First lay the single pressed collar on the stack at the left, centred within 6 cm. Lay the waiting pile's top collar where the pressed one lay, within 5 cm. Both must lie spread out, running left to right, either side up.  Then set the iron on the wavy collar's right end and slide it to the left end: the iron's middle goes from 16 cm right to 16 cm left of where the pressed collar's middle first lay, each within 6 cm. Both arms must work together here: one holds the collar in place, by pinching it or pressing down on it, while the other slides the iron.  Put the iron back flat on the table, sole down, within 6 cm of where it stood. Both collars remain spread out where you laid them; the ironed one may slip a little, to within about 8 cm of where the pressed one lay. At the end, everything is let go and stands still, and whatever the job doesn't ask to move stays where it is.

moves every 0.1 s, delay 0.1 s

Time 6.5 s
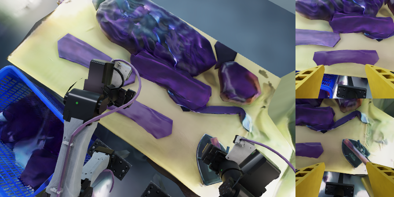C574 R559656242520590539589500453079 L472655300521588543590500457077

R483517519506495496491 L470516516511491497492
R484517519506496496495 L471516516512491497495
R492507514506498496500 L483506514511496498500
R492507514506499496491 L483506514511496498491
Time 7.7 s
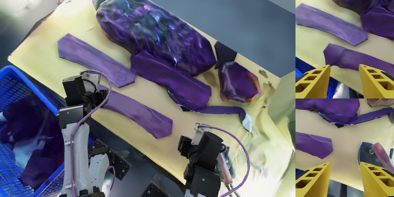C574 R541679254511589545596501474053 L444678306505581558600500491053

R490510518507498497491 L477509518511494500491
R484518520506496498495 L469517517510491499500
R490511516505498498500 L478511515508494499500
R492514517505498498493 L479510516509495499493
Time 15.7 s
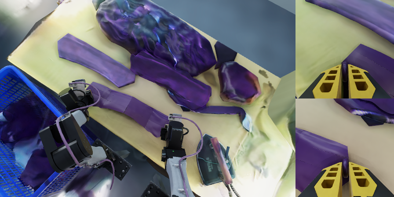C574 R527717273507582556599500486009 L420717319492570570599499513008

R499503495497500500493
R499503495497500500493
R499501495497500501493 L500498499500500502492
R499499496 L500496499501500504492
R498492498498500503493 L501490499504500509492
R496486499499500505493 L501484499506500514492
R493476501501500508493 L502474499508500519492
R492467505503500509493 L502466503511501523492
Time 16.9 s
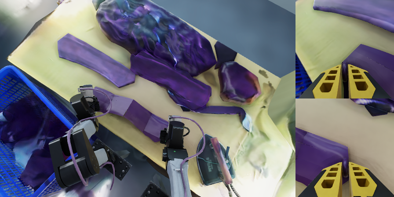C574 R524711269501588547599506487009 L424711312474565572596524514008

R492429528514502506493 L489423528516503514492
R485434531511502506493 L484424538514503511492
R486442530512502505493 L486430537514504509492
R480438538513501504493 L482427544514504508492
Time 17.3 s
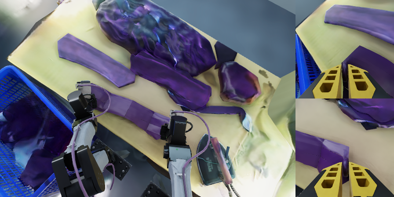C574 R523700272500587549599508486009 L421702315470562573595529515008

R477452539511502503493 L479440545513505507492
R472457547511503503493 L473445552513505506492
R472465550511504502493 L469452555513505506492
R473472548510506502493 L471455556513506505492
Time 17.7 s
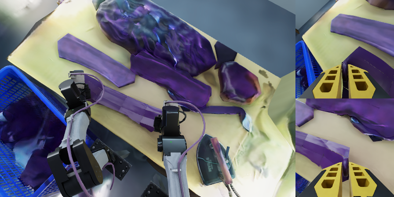C574 R515692280496587550599511489009 L415696324468562572594531515008

R474471550511507502493 L472452559515508506492
R482470542513507502493 L480451549516508506492
R482469543513506502493 L479452549516508506492
R487470537513506502493 L484453541516508506492
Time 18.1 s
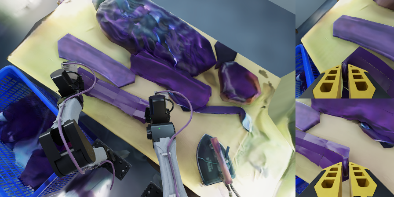C574 R507693288497588548599510487009 L408696333469563571594530515008

R480469546513505502493 L478453549516507507492
R475470549513505502493 L475452553516507507492
R470469554513505503493 L470451560516507507492
R478470544513505503493 L477451549516507507492
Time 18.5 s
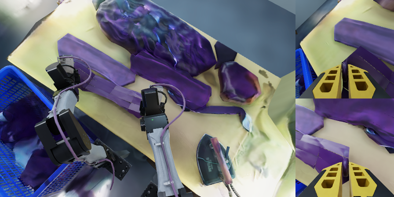C574 R500692298499588548599509487009 L401696343470563572594530514008

R487470533513506503493 L485453537515507506492
R485471534512506503493 L484455539514508506492
R476470544512505503493 L476455550514508506492
R467470553512504503493 L469454558515508506492
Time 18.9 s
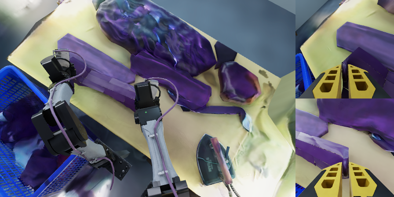C574 R497692302500587549598508485009 L397696349470562572595530513008

R473472544512504503493 L476454548515507506492
R475473541511505503493 L477455547514507506493
R475474541510506503493 L476456549513508506492
R470472549511506503493 L470455556514508506492
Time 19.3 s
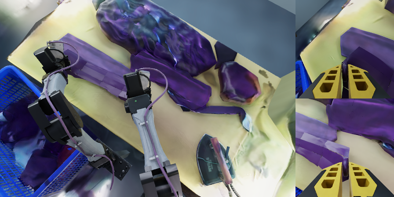C574 R489691312500587550598508485009 L390695359471562573595529513008

R474474539511505503493 L476456545514507506492
R475480536510505503493 L477462542513507506492
R475484537509505503493 L476466544512507506492
R473485542510505504493 L473467548513507506492
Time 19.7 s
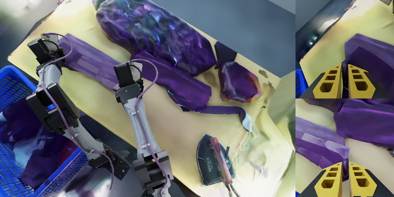C574 R481691321501586551598508484009 L383696369472561574595529512008

R474496537509505504493 L475478544512507506492
R478506531508505503493 L478487538512507505492
R483503526509504503493 L483484532512507505492
R488506524510504503493 L488488529511507503492
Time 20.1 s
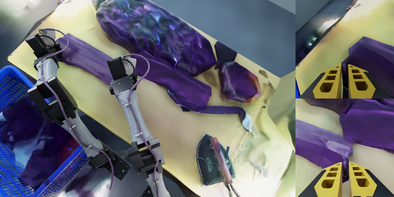C574 R476700329504587549598506482009 L375704378472562573595528512008

R489505524511503505493 L492487528511507502492
R489503525513503506493 L495484529512507502492
R491505527513503506493 L496482529511507500492
R493503528513503506493 L496478529511506498492
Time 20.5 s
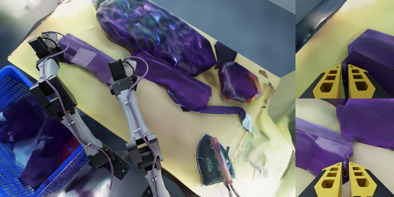C574 R476706328504588548598505481009 L374712379475565572596526510008

R494499529514503506493 L496473530511506497492
R495494528514503506493 L497474526510505497492
R495490528513502506493 L498476524509505496492
R496488529513502506493 L499478523508504495492
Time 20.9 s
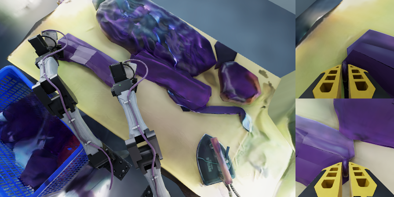C574 R475712329504588548598505481009 L374714383478567571597522509008

R498489529513502506493 L499480523508504494492
R499489529513502506493 L500482521507504494492
R499487528513502506493 L501482518508504495492
R499488527512502505493 L501484517507504495492
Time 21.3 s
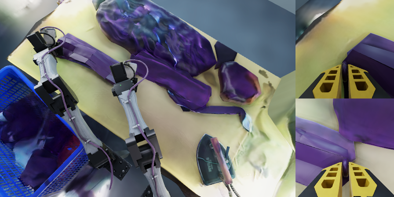C574 R476713331504587549598506481009 L373714386481569570598517509008

R499490526511502505493 L501485517507504495492
R499489525511501505493 L502485517507504496492
R499487525511501505493 L502485514508504497492
R498485524511501505493 L502484513508504498492
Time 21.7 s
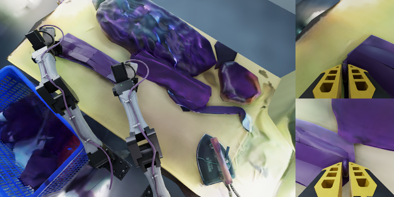C574 R476714331504587550598507480009 L373714387483570569599514509008

R497485522511501505493 L502484513508504498492
R496485522510501505493 L502484513508504498492
R496485522510501505493 L502484513508504499492
R496486521510501505493 L502485512508504499492
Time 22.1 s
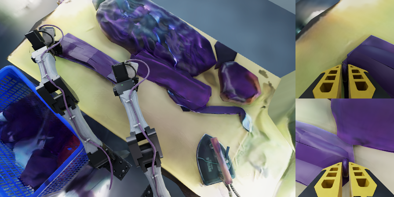C574 R477715332504586551598507480009 L373714387485570570599512509008

R495485519509500504493 L501485510507503500492
R495485516508500504493 L500485509506502501492
R495487512506500503493 L498486508505501502492
R496490508504500502493 L497487507505501503492
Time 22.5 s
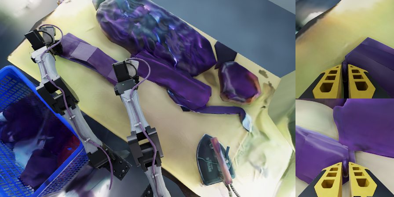C574 R476712336502583556597511480009 L374713388489568572599509507008

R498494504 L496489505504500503492
R499498501 L497492504503500503492
L497494502
R501502499 L498496501
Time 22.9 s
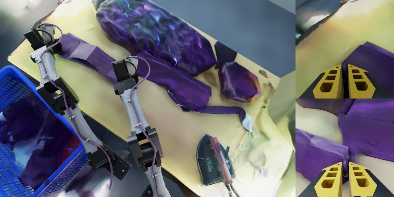C574 R476711337501582558597513481009 L374712390488566574599511507008

R501502499 L499497500
R500501499 L499498499
R500501499
R500501499
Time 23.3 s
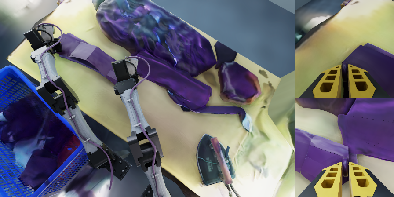C574 R476711337501582558597512481009 L374711390488565575599511507008

hold
hold
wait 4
R501501498 L499498499
R501501498 L499497500
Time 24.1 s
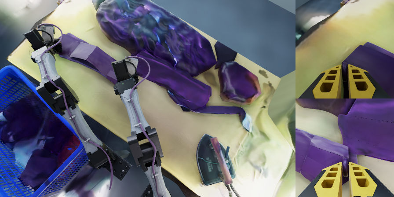C574 R476711337501582558597513481009 L374712390488566574599511507008

R501501498 L499496500
R501501498 L499495500
R501501498 L499495501
R501501498500500500519 L499495501500500501519
R501501498500500500519 L499495501500500501519
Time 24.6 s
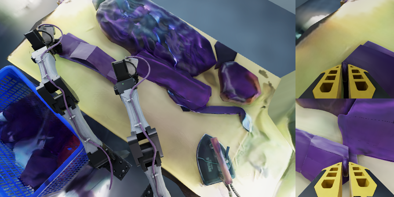C574 R476711338501582558597513481012 L374713389488566574599511507012

R501501498500500500515 L499495501500500500515
L500495501
L500495501
R500496501 L500497500
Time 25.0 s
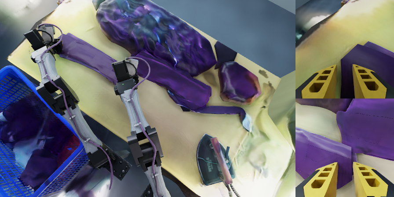C574 R476712336501583556597512481026 L373712390487566574599512507026

R499495502
R499493503 L501501499
R499493503 L501503499
R499493503 L501503499
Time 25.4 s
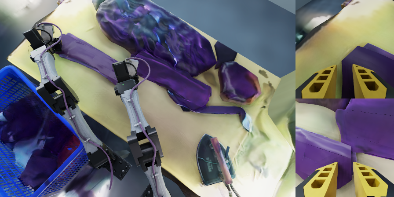C574 R476713336501583556597512481026 L373710390487566574599512507026

R499494502 L501503500
R500494501 L501503500
R500494501 L501503500
R500495501 L501503500
R500495501 L500503500
R500495501 L500503500
R500495501 L501503500
R500495501 L501503500
R500496501 L500502500
R500496501 L500502500
R500496501 L500502500
R500496501 L500502500
R500496501 L500502500
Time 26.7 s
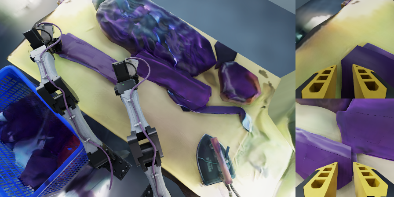C574 R476712337501582557597512481026 L373710390487566574599512507026

R500497500 L501502500
L500502500
L500502500
L500502500
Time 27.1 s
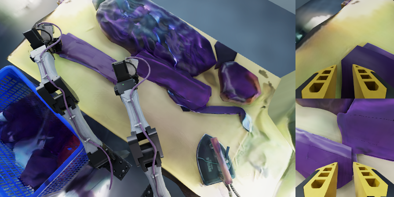C574 R476711337501582558597513481026 L373710390487566574599512507026

L500502500
L501502500
L500502500
L500502500
R500497500 L501497500501500500500
R500491500 L500492500
R503480499 L504480499502500501500
R506468497 L508469498
R519460492 L521459494
R531458488499501500500 L532446493503500502500
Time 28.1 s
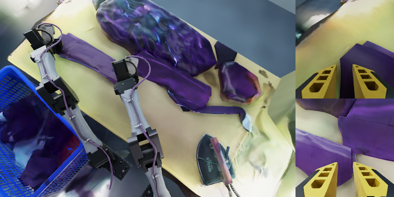C574 R477705337501581559597513480026 L375712388488568572599510507026

R541470484497501499500 L540444492503500502500
R544491479494501497500 L545448497504500503500
R542509476491500496500 L546460497502500502500
R526519479491499497500 L531475497
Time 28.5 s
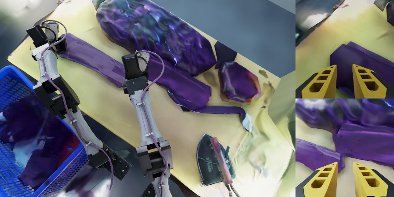C574 R491692334504579561596515475026 L389701385491569572600509503026

R524517482492499498500 L528482493500497501500
R527511482494499498500 L530484490499497500500
R534506481495500498500 L537482487498498500500
R529502487497500498500 L530475493
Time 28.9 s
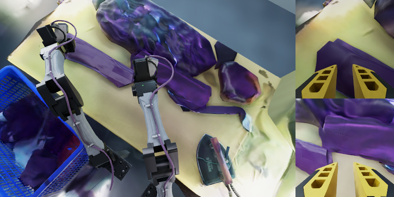C574 R499696329506583555596512473026 L397702382493573568600508502026

R529501490498501498500 L534474493501499501500
R528504489497501498500 L535478490500498501500
R533507484496501498500 L539482487499498500500
R527507488496500499500 L531483490
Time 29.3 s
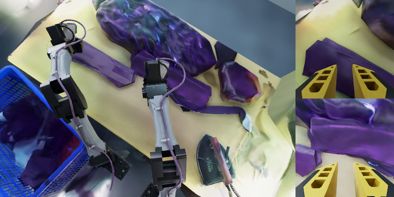C574 R512695324510584553594509468026 L411700379496575566600506499026

R529505488496501499505 L533482490499498500500
R529505488497501499505 L533483488499498500500
R533507483495501498500 L538484485498498500500
R526507486496500498500 L532485486
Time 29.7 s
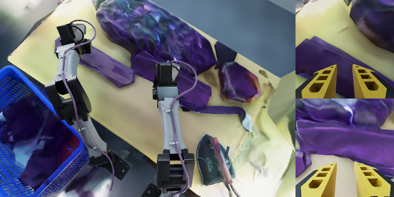C574 R523695321513585551593508463030 L422699377499577564600505496026

R528506487496500498500 L534486486497498500506
R528507485495500499500 L534488483496498499506
R533507482495501499500 L539490479494498499500
R527507485495501499500 L532491480495498499500
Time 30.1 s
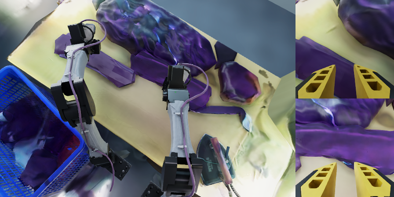C574 R534694317516586549591506459030 L434698375501578562600503494032

R527508483494501499500 L533491480495498499500
R527509483494500499500 L533492479494497499500
R532510480493501499500 L538493477493497499500
R526510481493500499500 L531492480495498500500
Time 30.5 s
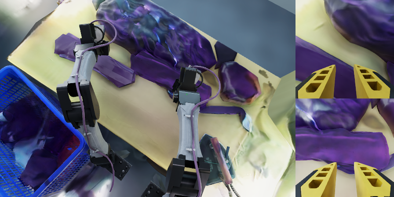C574 R544693314520586547589505454031 L446698372504581559600501492032

R527511481493500500500 L532494478495498500500
R526514479492499500500 L531497478495497500500
R530515477492500500500 L535498477494497500500
R533519476492499500500 L538502477495497500500
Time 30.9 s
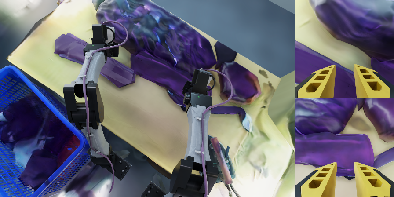C574 R556694310523586545587503451031 L458699369507583555599499490032

R530521477493499501500 L537505477496497501500
R524521481494497501500 L530506478497496501500
R513517488495496501500 L517501485499495501500
R509515493497496501500 L511498490502495502500
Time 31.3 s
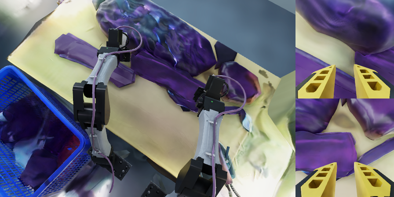C574 R566697304525588540585500448031 L469703364508586550599497488032

R507515496498495501500 L508496493503495502500
R508517495498496501500 L509497493503496502500
R509518495498497501500 L510495495504497502500
R507517496498497501500 L508494496504497502500
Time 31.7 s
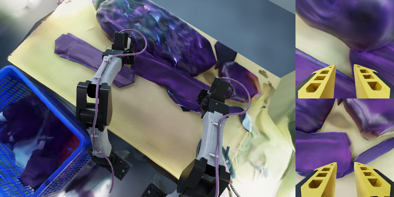C574 R570698303525588541586500449031 L473706362507587549599497490032

R504517497498496501500 L505494497504496502500
R503517498497496501500 L504494497504496502500
R503518497497497502500 L505495496503496502500
R503518497497497502500 L505497495503497502500
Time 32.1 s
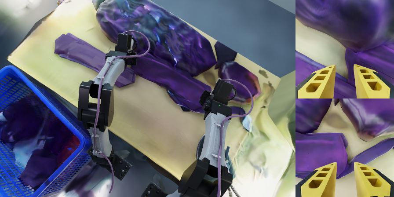C574 R572699302525588541586500449031 L476707361507586550599498490032

R503519497497497502500 L504496496503497501500
R500519498497497502500 L501496496502497502500
R498519499497497502500 L499494497502497502500
R497520499497497502500 L498494498502497502500
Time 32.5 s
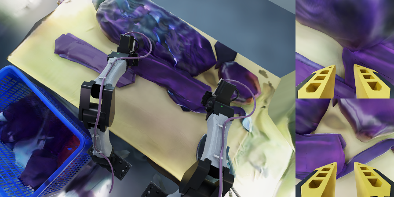C574 R574698301525587542586500449031 L477708361507586550600497490032

R496520499496497502500 L499494498502497502500
R496520498496497502500 L499494498502498502500
R497518498496498502500 L499494497502498502500
R497518498496499502500 L499493498
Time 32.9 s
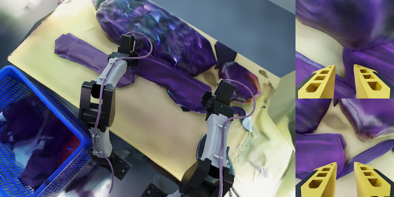C574 R573699301524587542587500450031 L477708360506586550600499491032

R498516498497499502500 L498492500
R499511499 L499493502
R499504500 L500496501
R501499501
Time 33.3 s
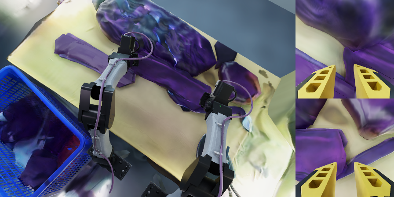C574 R573703301522589539587500451031 L477706360504585552600500493032

R501498501
R501498501
R501498501
R501498501
R501498501
R501498501
R501498501
R501498501
R501498501
R501498501
R501498501
R501498501
R500498501
R500498501
R501503503 L500506503
R501508505 L501511506
R502515508 L501517510
R502518509 L501522513
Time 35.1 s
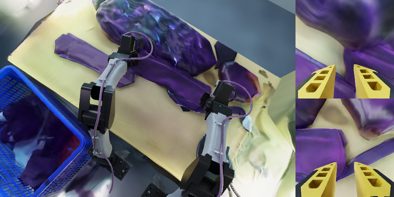C574 R573705301522589540587500451031 L477706360504585553600500493032

R501517509 L501527513
R501512508 L501526513
R500508506 L501521511
R499507504 L501516511
